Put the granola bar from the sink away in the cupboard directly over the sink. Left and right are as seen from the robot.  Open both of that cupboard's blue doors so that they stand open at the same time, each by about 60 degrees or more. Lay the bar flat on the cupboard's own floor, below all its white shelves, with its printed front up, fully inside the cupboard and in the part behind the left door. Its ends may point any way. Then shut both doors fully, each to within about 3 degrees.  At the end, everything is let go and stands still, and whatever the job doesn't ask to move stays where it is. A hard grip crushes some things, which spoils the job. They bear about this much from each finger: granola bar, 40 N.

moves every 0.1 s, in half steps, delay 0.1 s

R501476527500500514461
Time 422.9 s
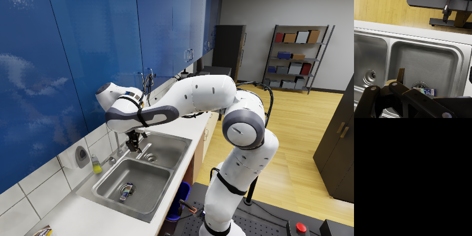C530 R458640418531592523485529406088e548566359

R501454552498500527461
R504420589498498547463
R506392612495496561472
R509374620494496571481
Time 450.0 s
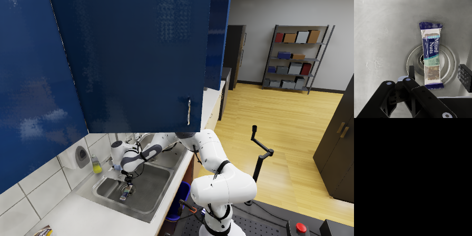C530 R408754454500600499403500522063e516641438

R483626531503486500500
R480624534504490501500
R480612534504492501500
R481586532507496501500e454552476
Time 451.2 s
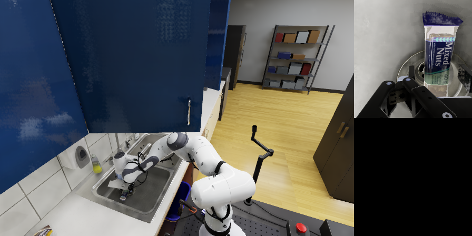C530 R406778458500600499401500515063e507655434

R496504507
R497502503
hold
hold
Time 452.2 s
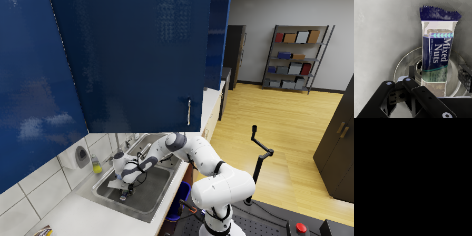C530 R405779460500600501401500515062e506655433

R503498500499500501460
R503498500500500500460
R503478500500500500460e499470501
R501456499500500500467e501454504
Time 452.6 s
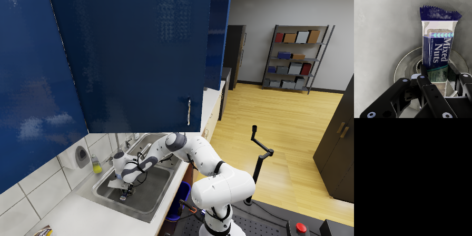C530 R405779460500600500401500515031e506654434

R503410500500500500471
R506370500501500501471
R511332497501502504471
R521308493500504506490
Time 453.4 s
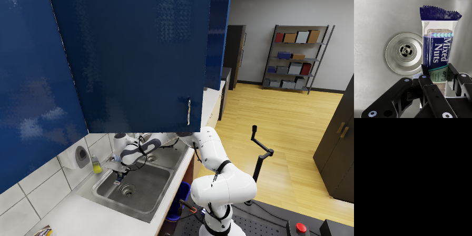C530 R401740462486599496402487518029e517632437

R551312472494516520490
R550316471494516523490e627404487
R560320469494514520490e630410478
R568324467494512520490
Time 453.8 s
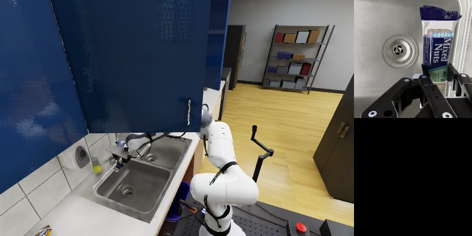C530 R404711462473596493406476525029e534619437

R579330467494510514490
R588334467496508510490
R598340465497504503490
R605346464499500499490
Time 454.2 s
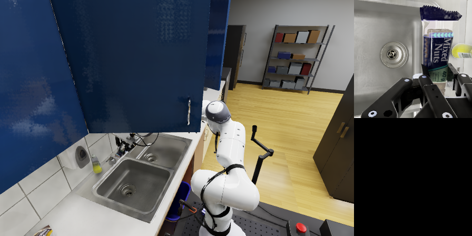C530 R410687460462592491411466530029e549611435

R613350464500498494490
R616354467500496492490
R615356471501496490490
R611356475503498492490e571446427
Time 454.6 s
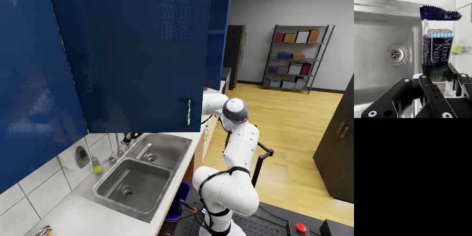C530 R425659457458590488412464531029e566603426

R598350482504500493490e557444427
R591348489510500493490
R576342501513504493490
R565336509516506493490
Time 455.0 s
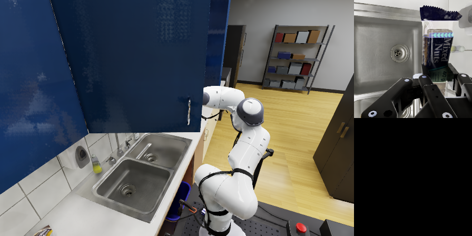C530 R438634456456589489413461531029e576598418

R551332517518508496490
R541330524520510497490
R531328531523512497490e467430440
R522326537524514499490e454424436
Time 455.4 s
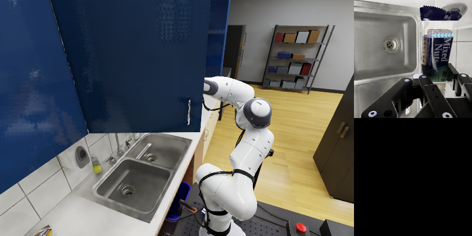C530 R444608458451587497416455530029e578593412

R517336540525514497490
R511348540527516496490
R505376534524516493490
R503398528521514493490
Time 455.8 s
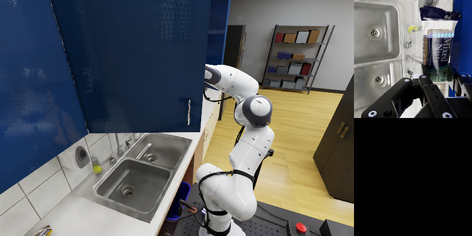C530 R445583464446584509421446529029e574586407

R504438518514510492490
R507466510507508490490
R510488504503504489490
R510498501501504490490
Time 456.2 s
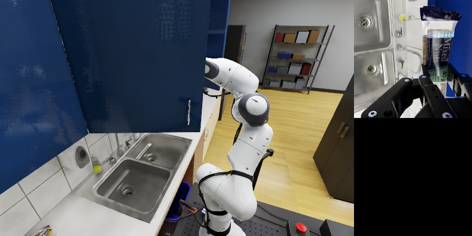C530 R444573466446582517423443529029e569581403

R510502501500502492490
R508504500500504492490
R507502501500504492490
R503502503500502494490
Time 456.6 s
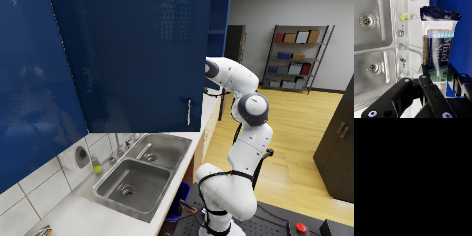C530 R445573466448583517422445529029e568581403

hold
hold
hold
hold
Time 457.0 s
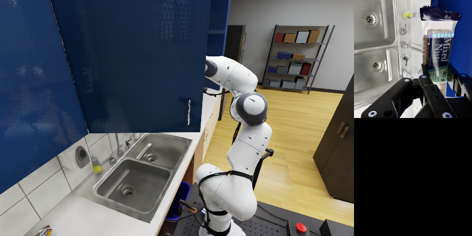C530 R445573467450585518421447530029e567580402

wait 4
R476504507
R450510515
R422516526
R402518535
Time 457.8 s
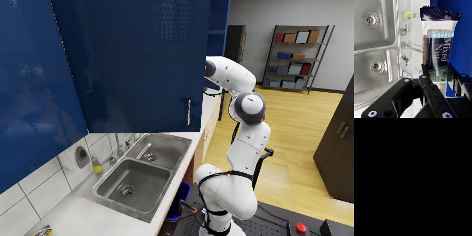C530 R442575468450585517420447530029e564580403

R401516536
R408514535506502503490
R425512532506504503490
R439510529504504504490
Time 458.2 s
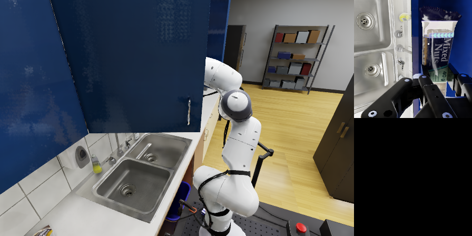C530 R429580472451586516420448529029e554580407

R456510524
R466510520
R477504514
R484500513
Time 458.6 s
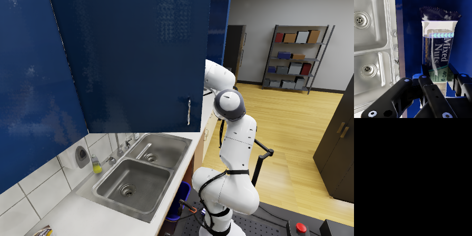C530 R423582474451585517420448530029e549580407

R489498508
R489498508
R490498507
R490498507
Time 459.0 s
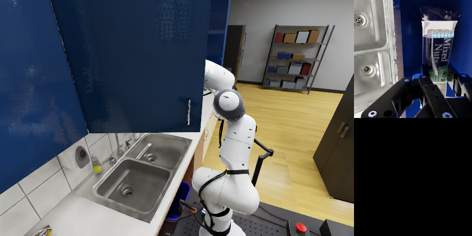C530 R423582475451585517420448530029e548580408

R491500506
R493502501
R496502499
R497502497
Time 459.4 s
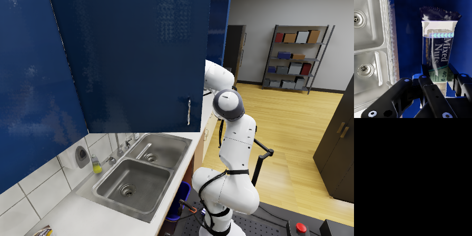C530 R422581476450584519421446530029e548580408

hold
hold
hold
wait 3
R500502500500498500518
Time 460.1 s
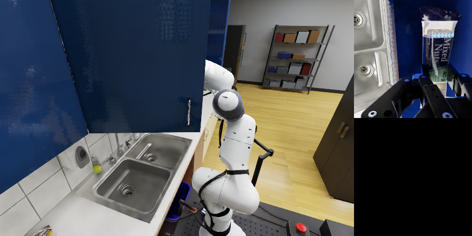C530 R421582475450584519421446530029e548580407

R501502501500500500518
R510490499500500500518
R517480494500500500512
R537462486
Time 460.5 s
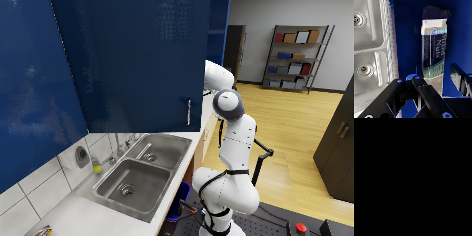C530 R421582475449584519421446530045e548579407

R555444479
R581438471
R599440464
R604454463497498494500
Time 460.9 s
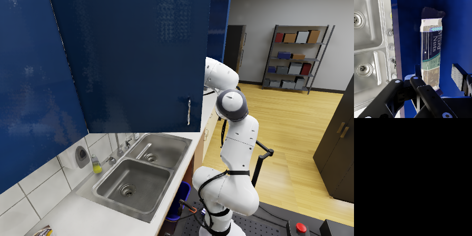C530 R427575473448583519422444530047e551579405

R598468463497498494500
R568488469497498494500
R544500476
R526506483497496497500
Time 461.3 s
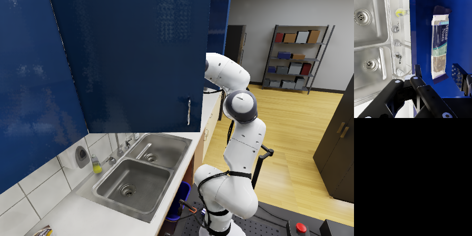C530 R438568470449583520422445530047e558577401

R519508485497496497500
R518506487
R520502489
R517500492
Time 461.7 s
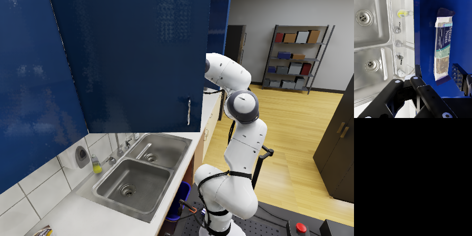C530 R439569469449584519421446530047e559577401

R513500496
R507500499
R503502503
hold
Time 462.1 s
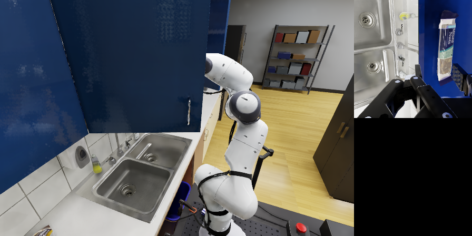C530 R441569468449584518421446529047e561578402

hold
hold
hold
hold
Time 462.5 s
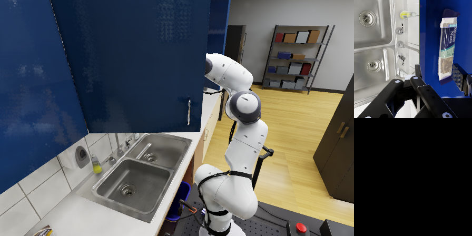C530 R441569468450584518421446529047e561578402

R520494497496500504460
R542488495494498508460
R588480487491496517460
R622476478487494524464
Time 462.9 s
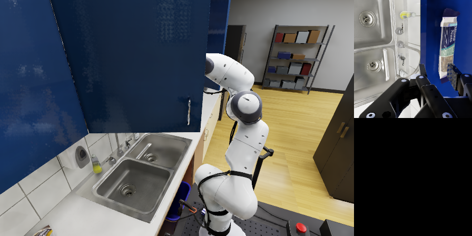C530 R444568468449584518421445529031e564579402

R652472466484492530473
R664470453483490534482
R666470435484492535491e659584467
R662470422486492537500e650588453
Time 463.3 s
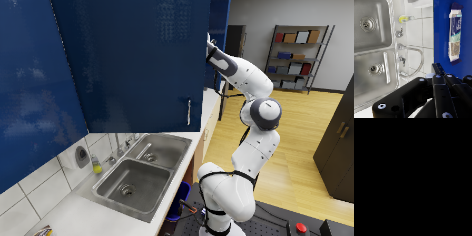C530 R463564467441579515427439531000e579585401

R655470409488498534500
R649470401493502530500
R638468389494506525500
R631468379496512524500
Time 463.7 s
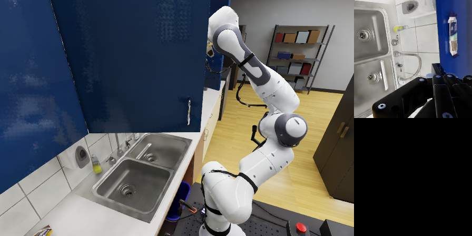C530 R491556456428568512439429533000e601597392

R620466371496518521500
R613466364498522518500e572562379
R606466359500526517500e558554368
R602466358503530514500
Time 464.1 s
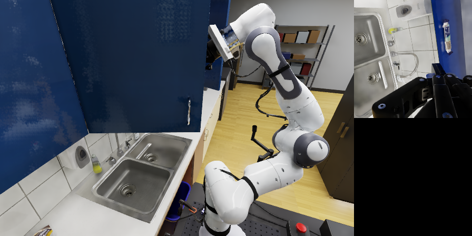C530 R511549438422560520449422537000e613607378

R593462355503534511500
R586458354503536511500
R568454358500536511500
R552452365499536510500
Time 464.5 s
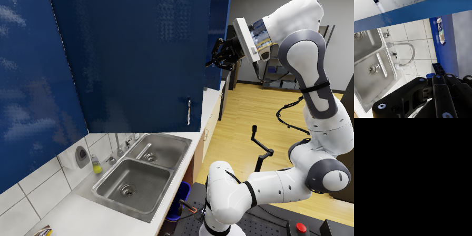C530 R527541416424554537461417540000e618613359

R525452380499534507500
R504448390497532506500e460466396
R478450409496528504500e453454409
R460452425494526503500
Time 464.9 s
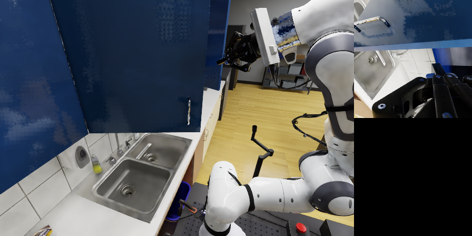C530 R533535397430549552471414543000e616614344

R435460449492520500500
R418466465492512500500
R404474491492506500500
R394476509491500503500
